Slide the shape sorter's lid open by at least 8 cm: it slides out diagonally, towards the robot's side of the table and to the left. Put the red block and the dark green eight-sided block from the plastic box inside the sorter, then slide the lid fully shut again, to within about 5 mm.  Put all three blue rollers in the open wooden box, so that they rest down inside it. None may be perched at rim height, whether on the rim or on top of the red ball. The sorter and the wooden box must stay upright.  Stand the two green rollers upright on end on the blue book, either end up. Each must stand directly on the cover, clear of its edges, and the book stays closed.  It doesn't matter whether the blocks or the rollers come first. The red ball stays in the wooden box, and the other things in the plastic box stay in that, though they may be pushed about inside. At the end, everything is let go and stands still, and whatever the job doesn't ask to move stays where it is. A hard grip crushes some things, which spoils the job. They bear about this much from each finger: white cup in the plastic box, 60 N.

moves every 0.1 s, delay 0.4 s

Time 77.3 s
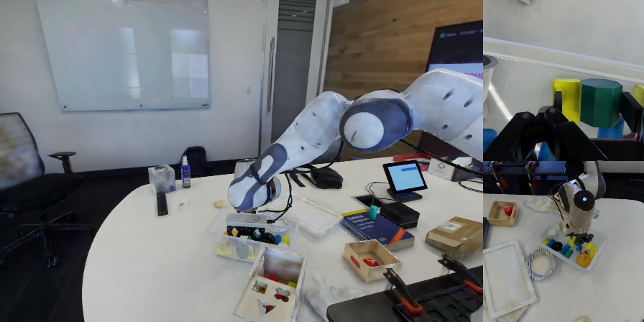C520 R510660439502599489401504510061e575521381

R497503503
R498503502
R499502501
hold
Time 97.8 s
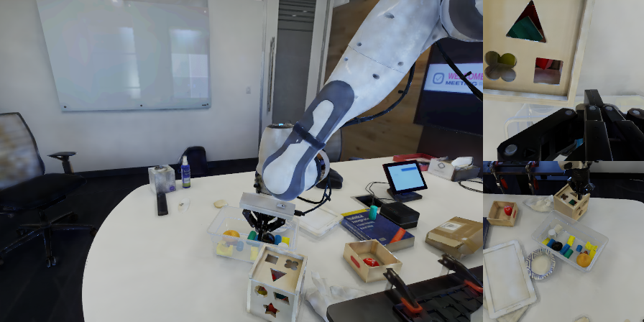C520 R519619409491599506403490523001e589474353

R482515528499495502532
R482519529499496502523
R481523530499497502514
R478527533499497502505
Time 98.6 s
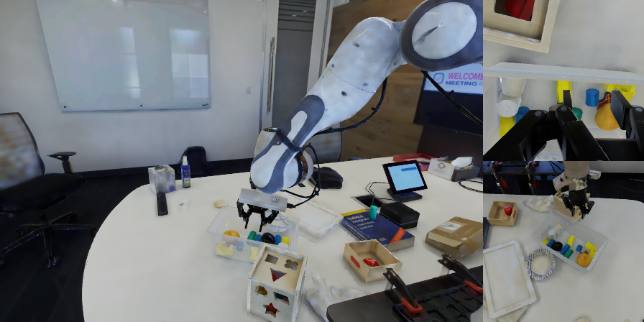C520 R515627430487599508402486514045e584485365

R483529521497499501500
R484528518497499501500
R484525514497500500500
R484522511496500500500
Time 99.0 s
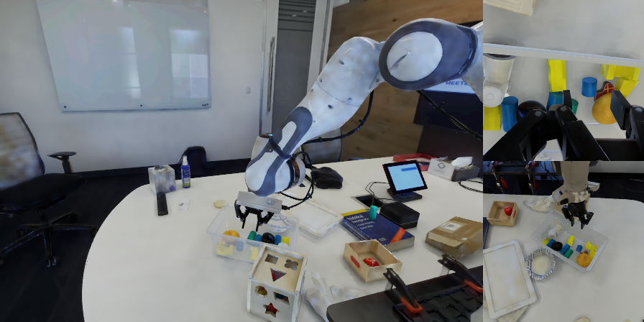C520 R512634438487599509402486513045e581493371

R485519509496500500500
R486517507496500501500
R488514505497499501500
R489513503497499501500
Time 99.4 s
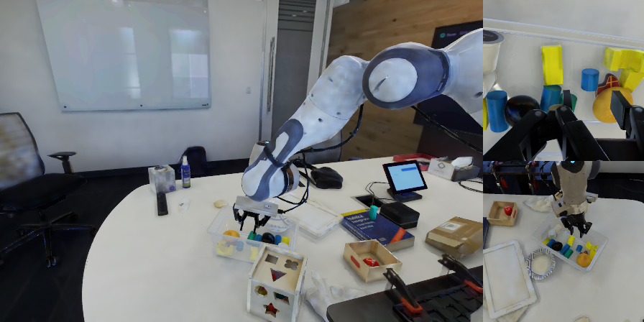C520 R511641445487599509402486513045e579500375

R490511502497500500500
R489511502496500500500
R490511501496500500500
R491509500496500500500
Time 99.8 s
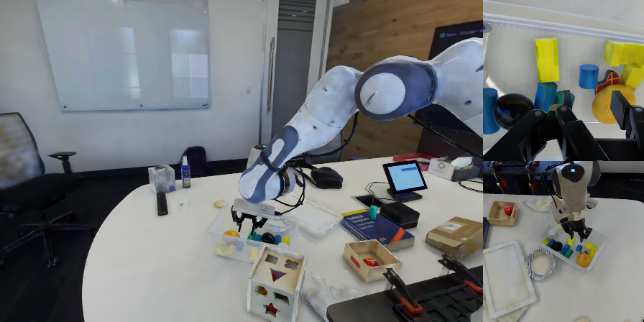C520 R509644448486599509402485513045e578505377

R492507498497500500500
R492505496497500501500
R492503495497500501500
R493502495497500501500
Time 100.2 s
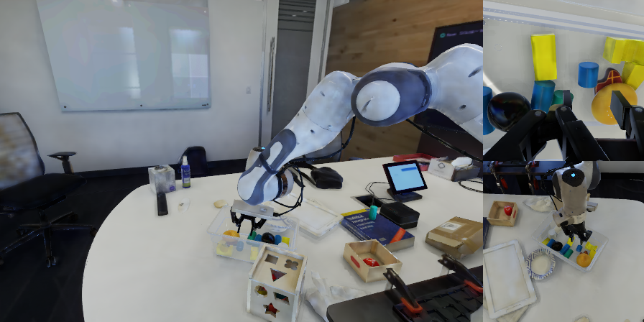C520 R509646450487599509402486513045e577508378

R493502495497500501500
R494502496497500500500
R496502497
R498502499
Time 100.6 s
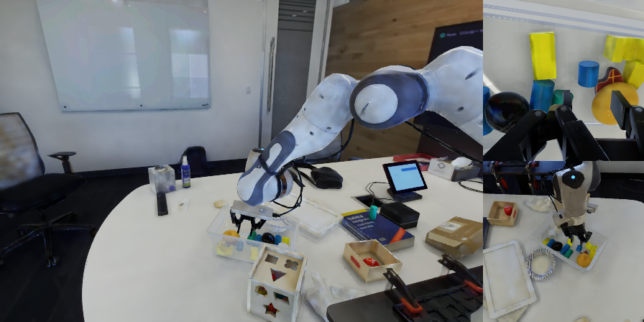C520 R508647450486599508402485513045e577509379

hold
hold
hold
hold
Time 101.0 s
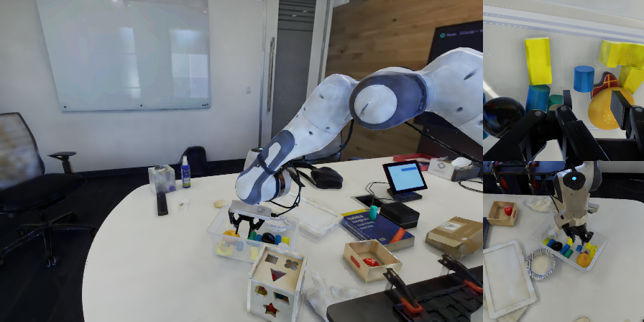C520 R507647449486599506402485513045e577509379

hold
hold
R498509500500498500500
R496519500500496500500
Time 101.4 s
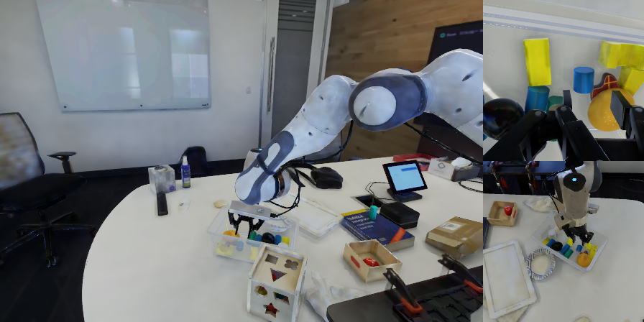C520 R507648449486599506402486513045e577511380

R495527501500496500500
R495530502501497500500
R496525504
R496521505
R495516505
R495513505
R496511505
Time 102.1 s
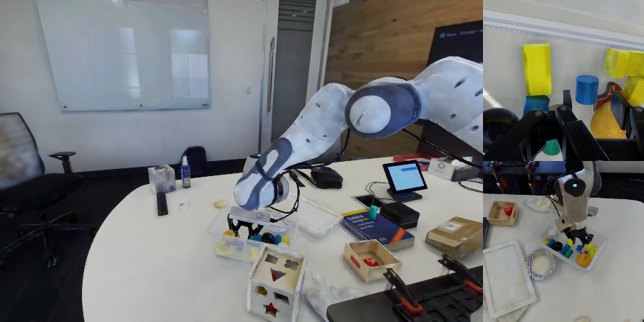C520 R506655448487599504402486511045e576515381

R496510504
R497510504
R497511504
R497509504
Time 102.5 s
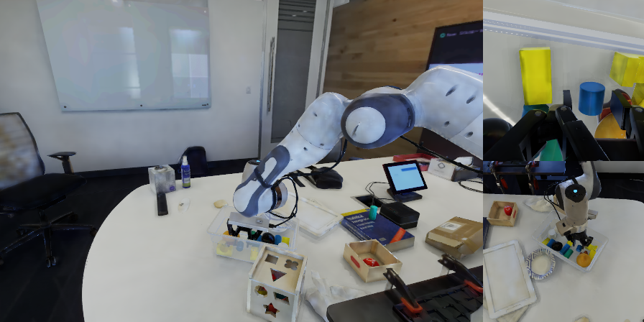C520 R506659448487599504401487511045e576520381

R497507504
R497504504
R497502504
R497501504
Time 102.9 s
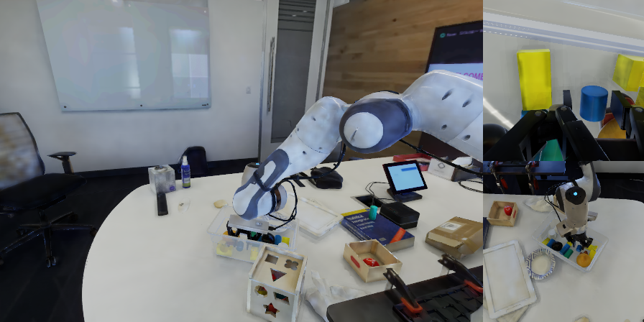C520 R506662448487599504401487511045e575522382

R497500504
R498501503
R499501502
hold
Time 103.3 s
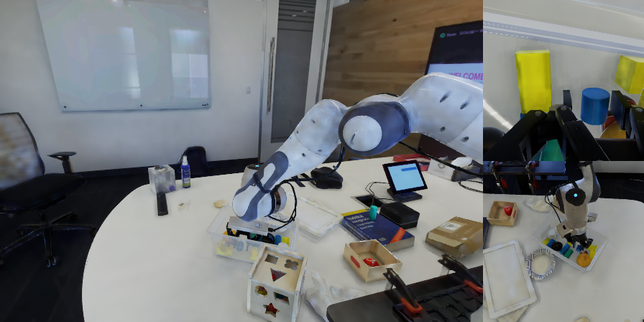C520 R505663448487599504401486511045e575523382

hold
hold
hold
hold
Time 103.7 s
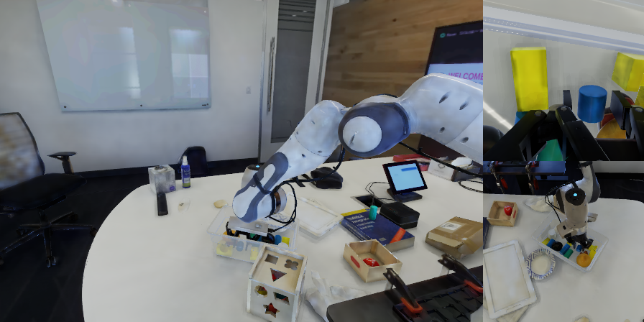C520 R505663449486599506402485510045e575524382

R501500500500500500460
R501500499499500500460
R501500499499500500460
R501500499500500500468
R501500499500500499474
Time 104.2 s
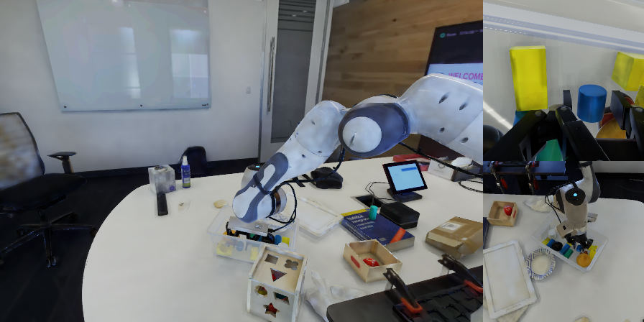C520 R504663449486599506402485510042e575524382

R501500499500500499474
R501500499500500499474
hold
hold
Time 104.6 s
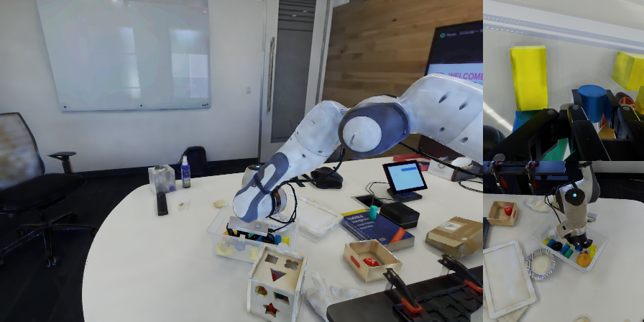C520 R505663449485599506402485510027e575523382

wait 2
R502491498
R504483497
R504459497
R506436497
R522424493
R540421489
R541442486
R549457483498500498490
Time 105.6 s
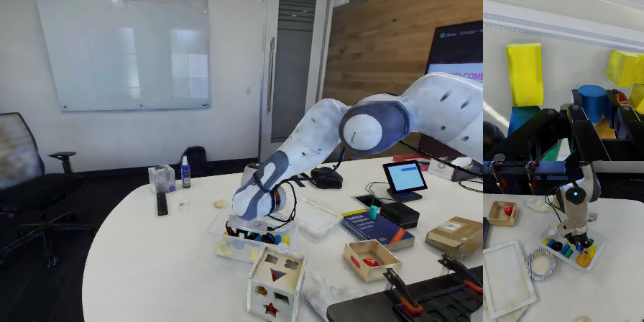C520 R503658450485599507402484509027e576519381

R552468482
R555472483
R546476487
R546476488
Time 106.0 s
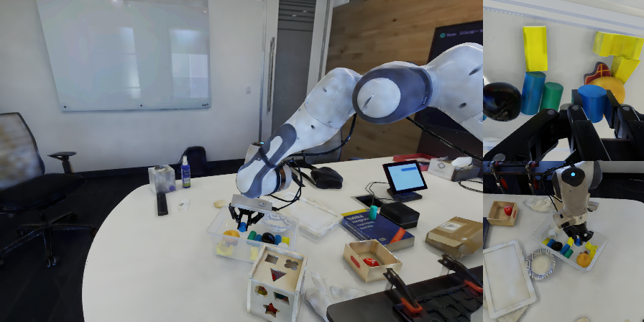C520 R509640451485599507402485510027e580504379

R546477487
R550477487500499502490
R542480488
R543482487500495502490
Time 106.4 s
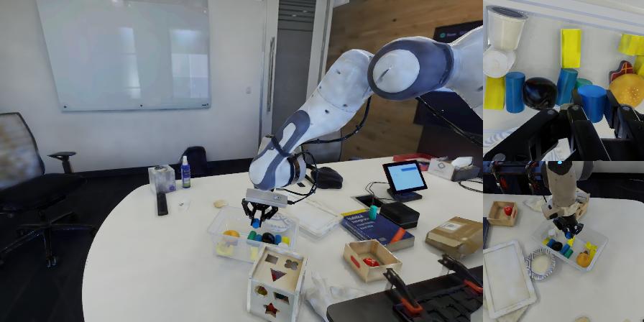C520 R522635449488599506401487510027e585494378

R544485486501491502490
R548488486502488502490
R540489488502491502490
R541491488502490502490
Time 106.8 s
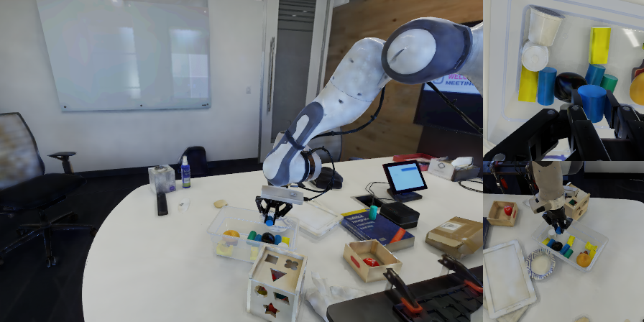C520 R534632448488599505401488508027e591487378

R542493488502489502490
R546495488502488502490
R539495490502490502490
R541495491502490502490
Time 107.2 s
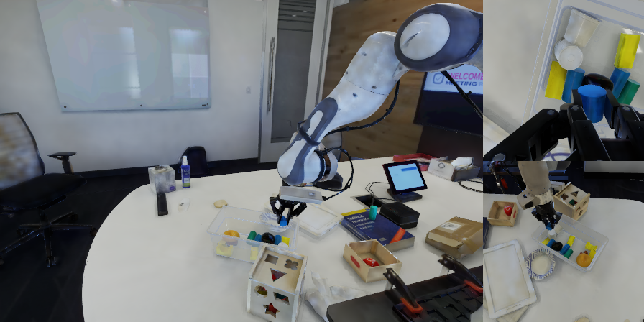C520 R546632446488599505401488498027e598483379

R541495491503489502490
R545495490503488502490
R538494491503490502490
R540494491503490501490
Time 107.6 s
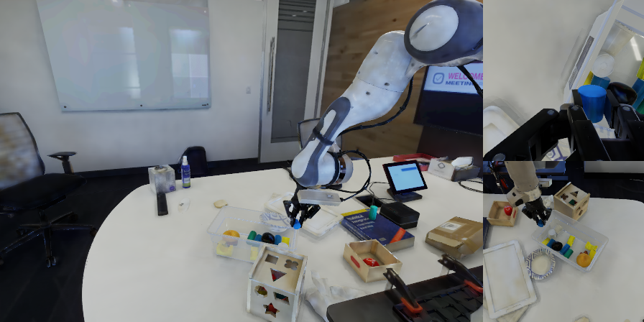C520 R558633445488599504402488487027e604481382

R541495492504489501490
R545496491504487501490
R538495492504490501490
R541496493503491501490
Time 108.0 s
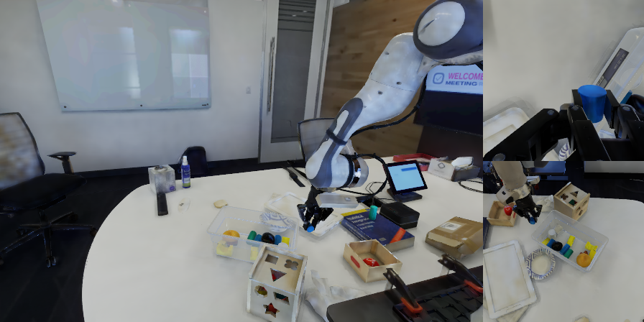C520 R570635443487599504404488476027e611479385

R542497493503492501490
R545498493503491500490
R538497494503493500490
R538498494503496500490
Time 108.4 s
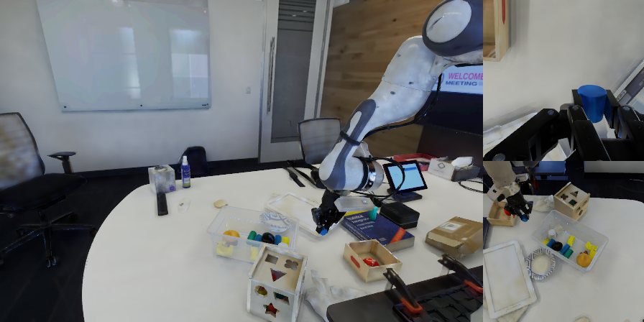C520 R582637442486599503407488466027e619479387

R539499494503497501490
R541501494503498501490
R537501495503499501490
R533502496
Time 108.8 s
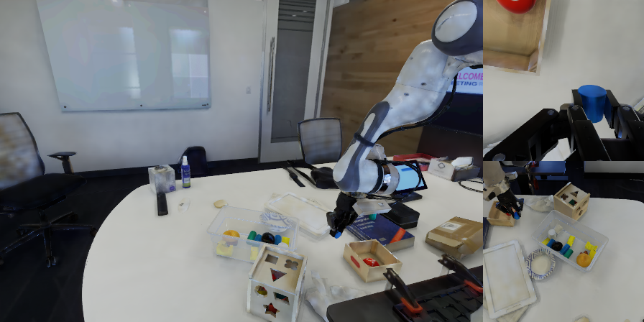C520 R594639440486599503409488460027e627479390

R527502496
R522502497
R519502498
R516501498
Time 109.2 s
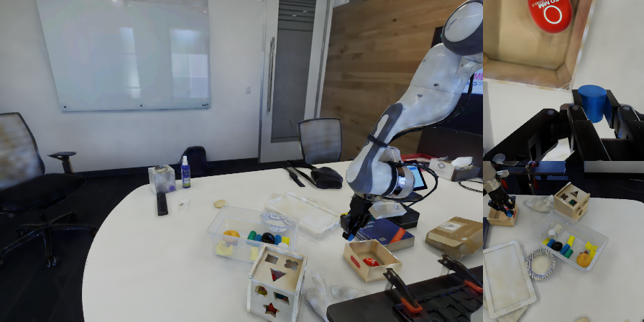C520 R606641439485599503409488459027e634479391

R514501499
R512500499
R511500500
R510500500
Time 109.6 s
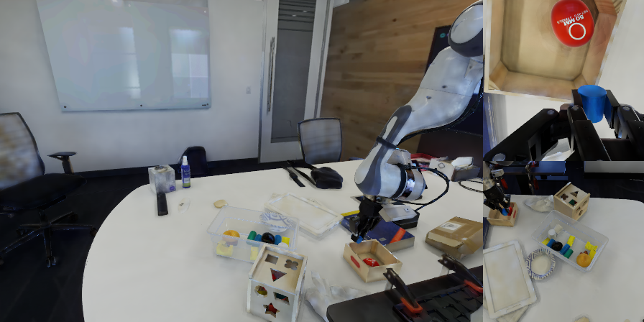C520 R612642438485599503409488459027e639479392

R510499500
R508499500
R506498500
R503497500
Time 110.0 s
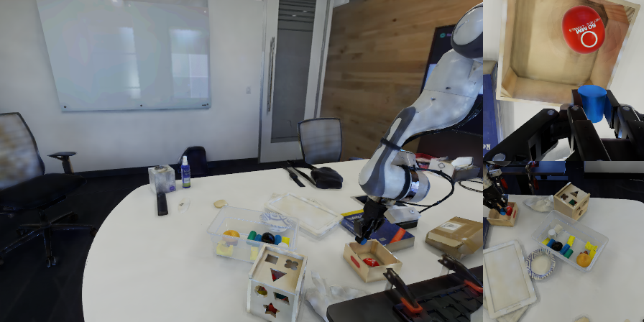C520 R615643438485599503409488459027e642480392

R502497500
R501497501
R502497501
R502497500
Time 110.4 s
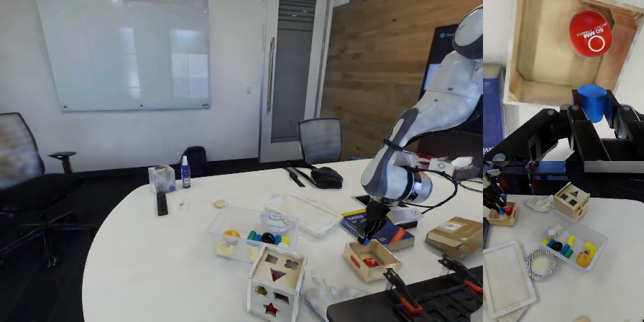C520 R617644438485599503410488459027e643480392

R502498500
R501498500
hold
hold
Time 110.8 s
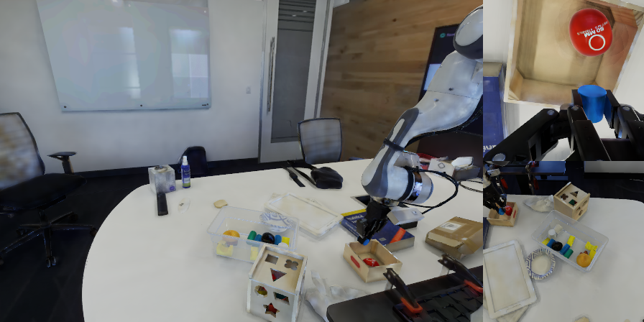C520 R617643438485599505410488459027e643480392

hold
hold
hold
R499513502499501499490
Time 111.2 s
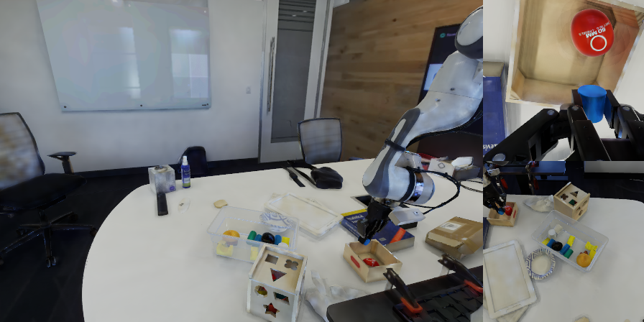C520 R617643438485599505410488459027e644481393

R498525503
R498529504498501499490
R499535506
R500536507
R501532508
R501529507
R502526506
R502523505
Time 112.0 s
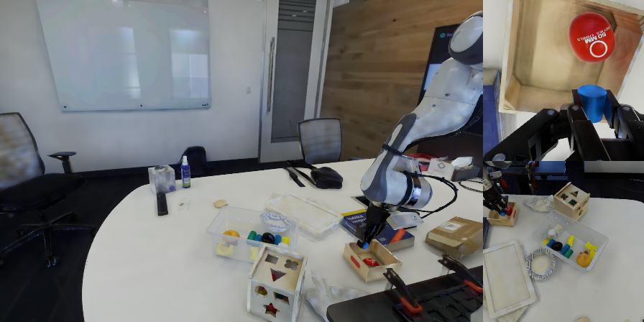C520 R617649437484599504410487459027e644485396

R502521505
R502520505
R502520505
R503520504
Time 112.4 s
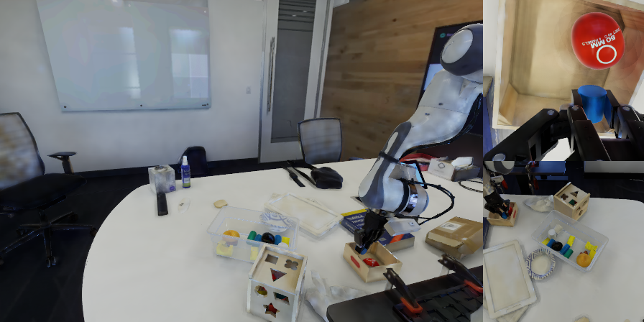C520 R616654437484599504409487460027e644490400

R503518504
R503515504
R503513505
R503511505
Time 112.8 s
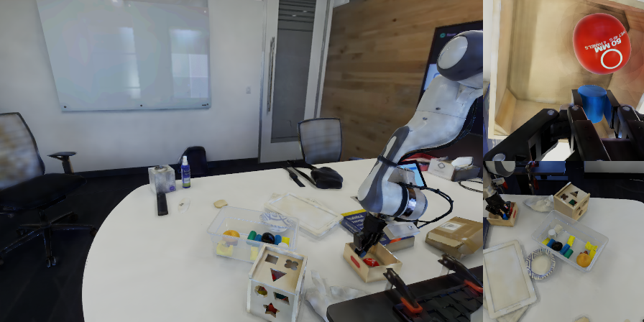C520 R616657437484599504409487460027e644492402

R503510505
R502509503
R501506502
R500504501
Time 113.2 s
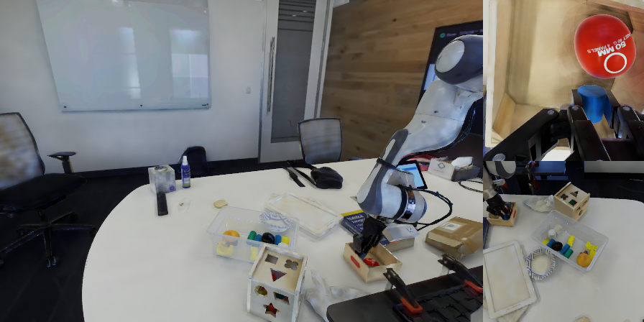C520 R617659437484599504409487460027e644494403

hold
hold
R500498500
R500498499
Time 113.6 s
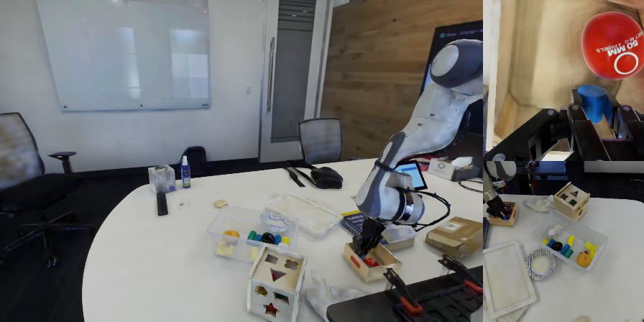C520 R617661438486599504409488459027e643496404

R500498499
R500498499
R500498499
R500498499
R500498499
R500498499
R500498499
R500498499
R500498499
R500498499
R500498499
R500498499
R500498499
R500498499
R500499498
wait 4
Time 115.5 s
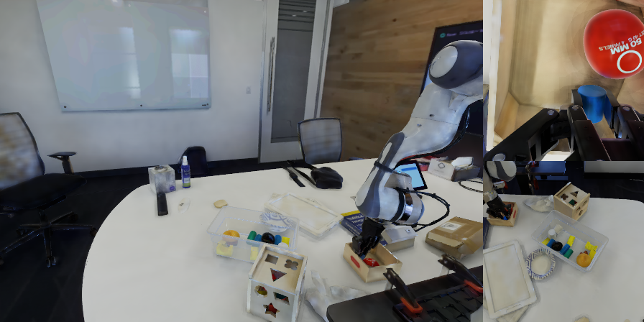C520 R617661438486599504409489459027e642496404

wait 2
R500500501500501500514
R499500501500500500508
R499500500500500500508
hold
